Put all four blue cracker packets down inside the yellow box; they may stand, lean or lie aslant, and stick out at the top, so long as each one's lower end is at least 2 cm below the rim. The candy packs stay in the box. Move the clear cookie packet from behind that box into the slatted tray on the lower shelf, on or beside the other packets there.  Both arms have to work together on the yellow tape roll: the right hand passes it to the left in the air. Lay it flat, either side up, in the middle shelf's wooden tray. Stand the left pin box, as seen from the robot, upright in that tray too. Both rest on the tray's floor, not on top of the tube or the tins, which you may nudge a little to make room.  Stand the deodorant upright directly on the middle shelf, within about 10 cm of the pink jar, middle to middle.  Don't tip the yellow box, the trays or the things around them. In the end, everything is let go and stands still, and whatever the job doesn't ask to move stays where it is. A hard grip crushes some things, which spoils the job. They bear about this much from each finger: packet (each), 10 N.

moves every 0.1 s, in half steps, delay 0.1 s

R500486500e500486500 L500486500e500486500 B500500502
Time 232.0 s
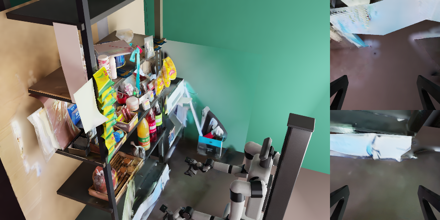C534 R544958705435565540537481591089e649907650 L492963583429568521544519588089e602907542

R501474497e502472499 L500470500e500472500
R501464497e502462499 L500460500e500462500
R501460497e502458499 L499456498e500458500
R501460497e502458499 L499456498e500458500
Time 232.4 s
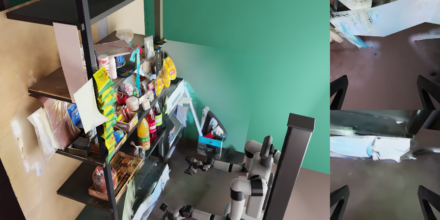C534 R544954705435565540537481591089e649903650 L492959583429568521544519588089e602904542

R501458497e502458499 L500456500e500456500
R501458497e502458499 L500456500e500456500
R501458497e500458500 L499456498e500456500
R499458498e500458500 L499456498e500456500
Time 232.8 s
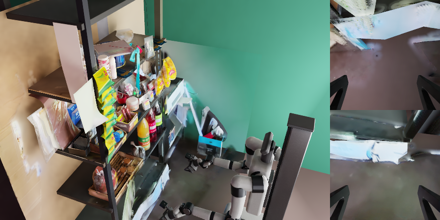C534 R544947705435565540537481591089e649896650 L492952583429568521544519588089e602897542

R499458498e500458500 L500456500e500458500
R499458498e500458500 L498456501e500458500
R501458497e502458499 L499456498e500456500
R501458497e502456499 L499454498e500456500
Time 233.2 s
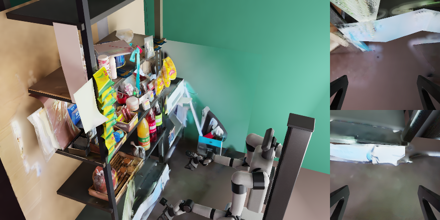C534 R544941705435565540537481591089e649890650 L492946583429568521544519588089e602891542

R501458497e500456500 L500456500e500456500
R500458500e500458500 L500456500e500456500
R500458500e500458500 L499456498e500458500
R499458498e500458500 L499456498e500458500
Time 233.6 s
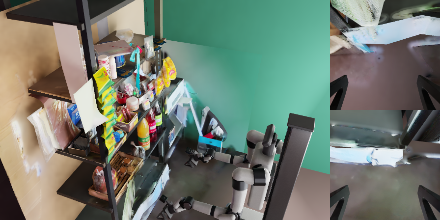C534 R544933705435565540537481591089e649882650 L492938583429568521544519588089e602883542

R499458498e500458500 L500456500e500456500
R501458497e502458499 L500456500e500456500
R501458497e502458499 L499456498e500456500
R499458498e500458500 L499456498e500456500
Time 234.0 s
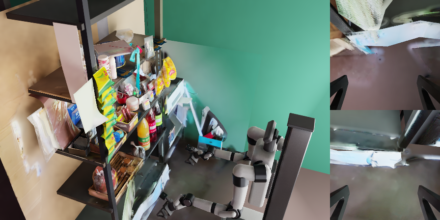C534 R544926705435565540537481591089e649875650 L492931583429568521544519588089e602876542

R500458500e500458500 L500456500e500456500
R499458498e500458500 L500454500e500456500
R499458498e502458499 L499454498e500456500
R501458497e502458499 L499456498e500456500
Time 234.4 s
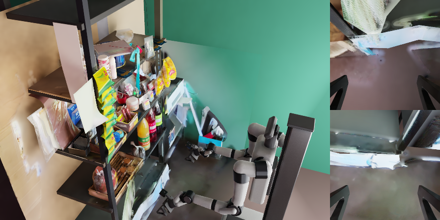C534 R544919705435565540537481591089e649868650 L492924583429568521544519588089e602869542

R501460497e502458499 L499458498e500456500
R501458497e500458500 L499456498e500456500
R499458498e500458500 L500456500e500458500
R499458498e500458500 L500456500e500458500
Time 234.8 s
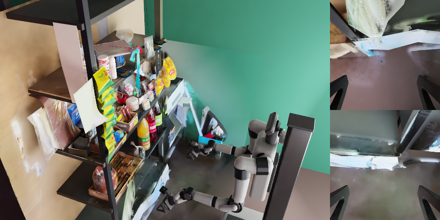C534 R544912705435565540537481591089e649862650 L492918583429568521544519588089e602862542

R499458498e500458500 L499456498e500456500
R499458498e500458500 L499456498e500456500
R499458498e502458499 L500456500e500456500
R501458497e502458499 L500456500e500456500
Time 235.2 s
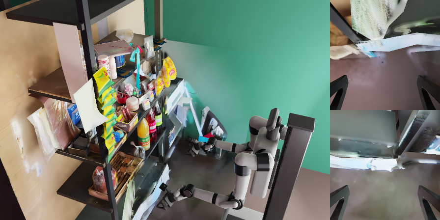C534 R544905705435565540537481591089e649854650 L492910583429568521544519588089e602855542

R501460497e502458499 L499456498e500456500
R499462498e500460500 L499458498e500460500
R499476498e500476500 L500474500e500474500
R502490499e502488499 L500486500e500488500
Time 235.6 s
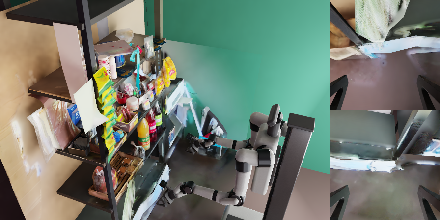C534 R544898705435565540537481591089e649848650 L492904583429568521544519588089e602848542

Re500496500 L497494499e500496500
Re500498500 Le500498500
Re500500500 Le500500500
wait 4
L500476509
L499452518499502503500
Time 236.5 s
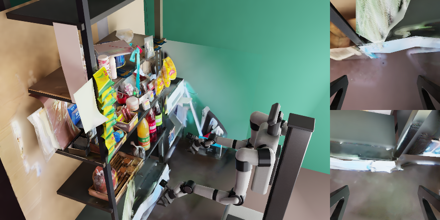C534 R544897705435565540537481591089e649846650 L492903583430568520544519588089e602847542

L493414529501504506500
L495398537501506508500
L493376543503506512500
L494366549503506512500e488494512
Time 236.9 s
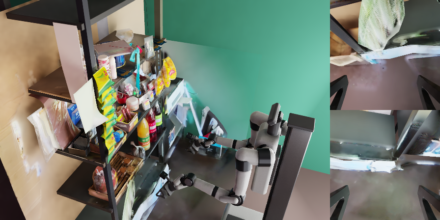C534 R544897705435565540537481591089e649846650 L492889588428566522545520587089e601847542

L493362552506508513500e484492518
L493360552507508516500
L494362549510508517500
L495362546510508517500
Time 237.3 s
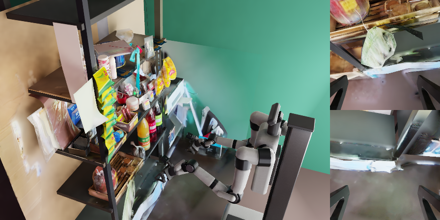C534 R544897705435565540537481591089e649846650 L490859599423556529548521585089e597845545

L495360546512508517500
L497358552514510516500
L499358551515508515500
L500356548517508514500
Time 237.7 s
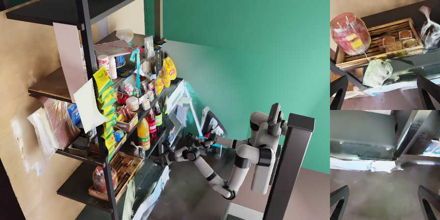C534 R544897705435565540537481591089e649846650 L488832607418544537549521585089e590840549

L502356549518506511500
L502356548518504510500
L503352547518502510500
L504352542519500509500
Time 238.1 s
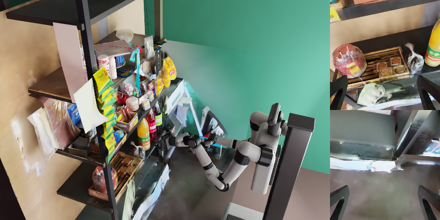C534 R544897705435565540537481591089e649846650 L488805617417533544551515585089e583833558

L505356541520498504500
L506364539518498501500
L509380535515498500500
L509398529513496501500
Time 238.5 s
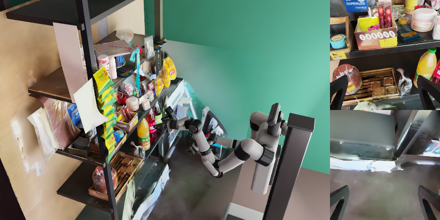C534 R544897705435565540537481591089e649846650 L489777625415524547549506587089e576821572

L505432522508496499500
L503456512
L501480502e504484524
L498496496e507496516
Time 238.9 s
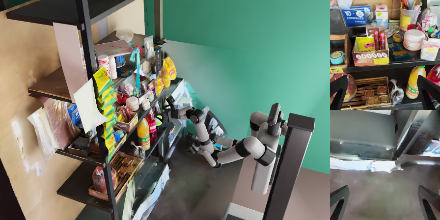C534 R544897705435565540537481591089e649846650 L490764629415521547549501587089e574812580

hold
L502504499
L502504499
L502504499
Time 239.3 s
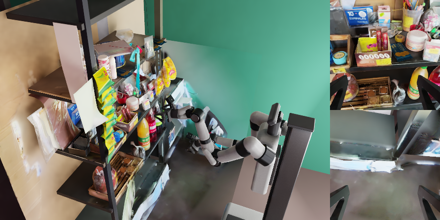C534 R544897705435565540537481591089e649846650 L490763628414522546547501588089e575811582

hold
hold
hold
hold
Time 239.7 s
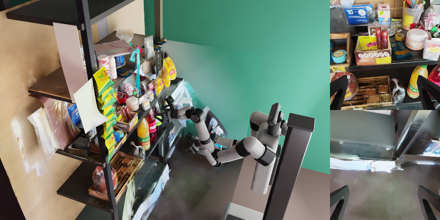C534 R544897705435565540537481591089e649846650 L490764628414523546547501588089e575811582

B505499501
B510498502
B514498501
B518497502
B519496502
B519496502
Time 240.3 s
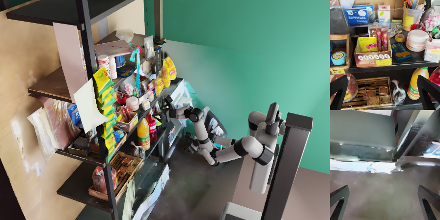C534 R541897706435565540537481591089e646846652 L487764629414523546547501588089e572811583

B519496502
B519496502
B519496502
B519496502
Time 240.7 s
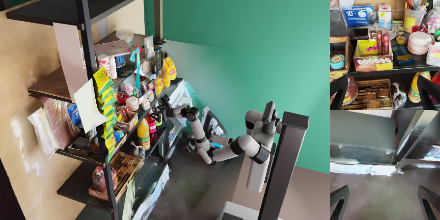C534 R537897708435565540537481591089e642846654 L483764631414523545547501588089e569811585

B519496502
B519496503
B519496503
B519496502
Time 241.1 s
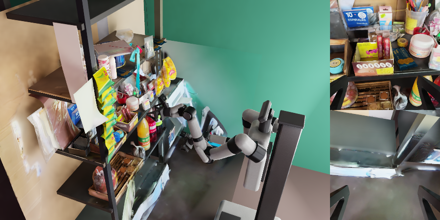C534 R532897710435565539536481591089e637846657 L479764633413523545546501589089e564812588

B519496502
B519496502
B519496502
B519496502
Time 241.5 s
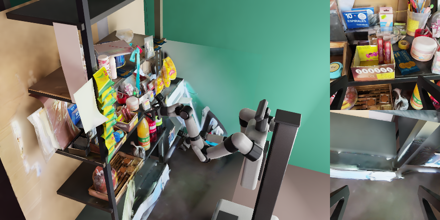C534 R528897712435565539536481591089e634846659 L475764635413523544546501589089e561812590

B519496502
B519496502
B519496503
B519496503
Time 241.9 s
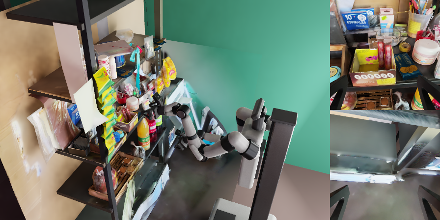C534 R522897715434565539535481592089e629846662 L470764637413523544545501589089e556812592

B519496502
B519496502
B519496502
B519496502
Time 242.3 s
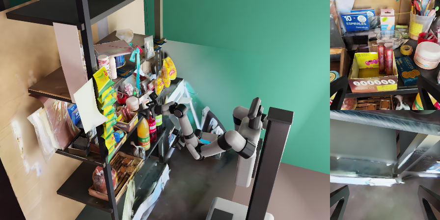C534 R518897716434565538535481592089e625846665 L466764638413523544545501589089e552812594

B519496502
B519496502
B519496502
B519496502
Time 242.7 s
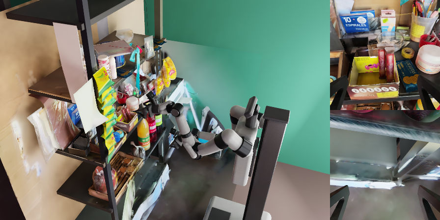C534 R514897719434565538535481592089e620846667 L462764640413523543545501590089e548812597

B519496502
B519496502
B519496502
B519496503
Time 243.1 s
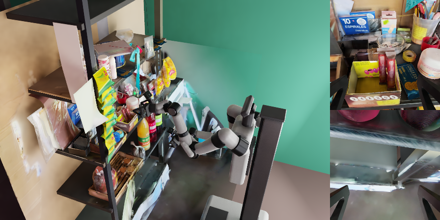C534 R508897721434565538534481592089e615846670 L457764642412523543544501590089e544812599

B519496503
B519497502
B519497502
B519496502
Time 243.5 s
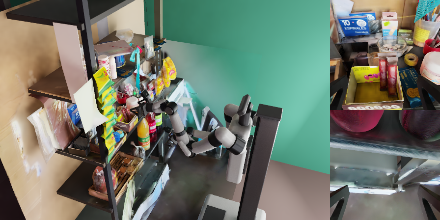C534 R504897722434565538534481592089e611846672 L453764644412523542544501590089e540812601

B514497501
B510497501
B505498501
hold
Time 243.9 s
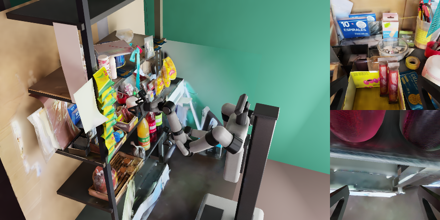C534 R500897724434565537534481592089e608846674 L449764645412523542543501590089e537811603

hold
hold
L484508509498498490500
L467516515494496479500
L456518520490494474500
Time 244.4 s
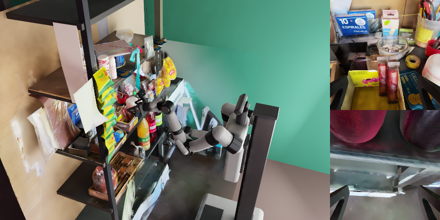C534 R500897724434565537533481592089e607846674 L447767646413528541543500590089e536809604

L459506523489494477500
L462508524490496480500
L465510520493496488500
L464512519
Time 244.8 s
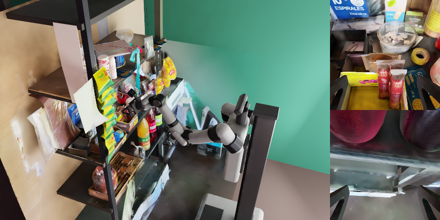C534 R500897724434565537533481592089e607846674 L439772650418546535540500592089e534797609

L464516517
L462520513
L462522513
L467516513
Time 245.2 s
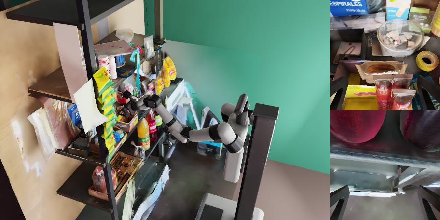C534 R500897724434565537533481592089e607846674 L431778653419547534539500592089e534792610

L473512513
L484500509503500501495
L495492504503500501495e504490511
L499488503501500502495
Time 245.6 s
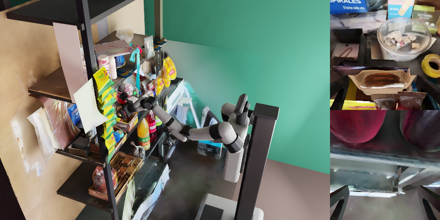C534 R500897724434565537533481592089e607846674 L427781655419548534538500592087e533790610

L500490506501502502495
L498492501501500502495
L498490501501500502495
L498492501501500502495
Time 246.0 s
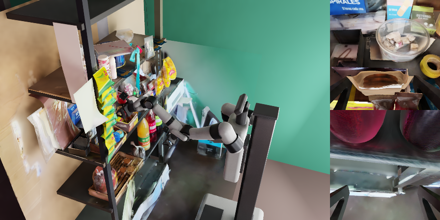C534 R500897724434565537533481592089e607846674 L427781655419548534539500592078e534789611

L498494501501500502495
L500498500500500500495
L500500500500500500495
L499500498500500500495
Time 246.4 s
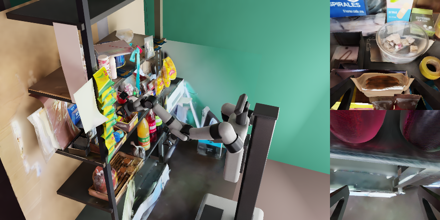C534 R500897724434565537533481592089e607846674 L427780655418547534539500592071e534789611

L500500500500500500495
L500500500500500500495
L500500500500500500495
L500498500500500500495
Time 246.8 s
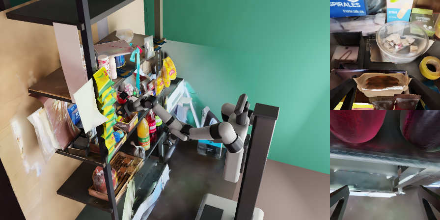C534 R500897724434565537533481592089e607846674 L427780655418547534539500592066e534789611

L500498500500500500495
L500498500500500500508
hold
hold
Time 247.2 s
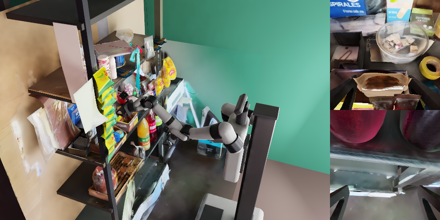C534 R500897724434565537533481592089e607846674 L427780655418547534539500592065e534789611

hold
L500474500501500504500
L500450500502500506500
L498424494504502511500
L498416490507502517500
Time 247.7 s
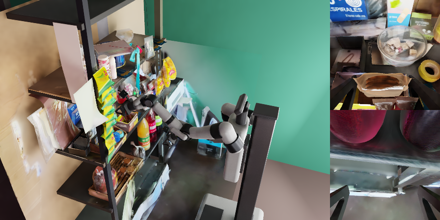C534 R500897724434565537533481592089e607846674 L427775655418545534539500592065e534788611

L498426473509504522500
L503430464513506527500
L526460457511506523500
L549490455509506518500
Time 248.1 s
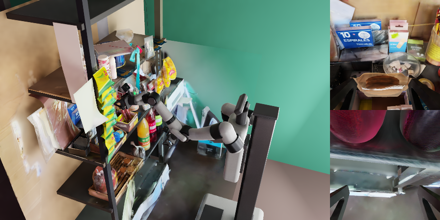C534 R500897724434565537533481592089e607846674 L428757649412527539541500591066e533791607

L575514457509506516500
L591524453509506516500
L589538469506502509500
L579540483
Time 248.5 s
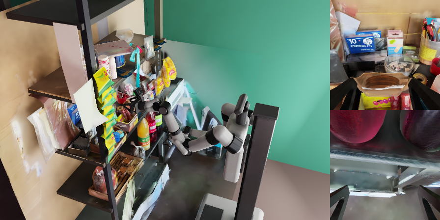C534 R500897724434565537533481592089e607846674 L444756641411511544544500590066e536810602

L578552508499494496500
L580558518499492496500
L572592525497494493500
L558624516494494491500
